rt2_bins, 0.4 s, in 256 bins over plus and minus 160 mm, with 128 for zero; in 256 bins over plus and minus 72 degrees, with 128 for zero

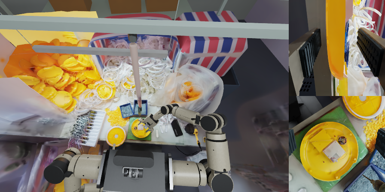R 279 -9 241, -16 45 -88, 57 77 29, 76. L 159 242 14, 100 5 -4, 4 0 100, 40. Camera 33 -43 1219, 48 3 -88, 6 -100 0

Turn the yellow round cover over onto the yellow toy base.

0 132 123 128 120 126 126 0 128 128 128 128 128 128 255
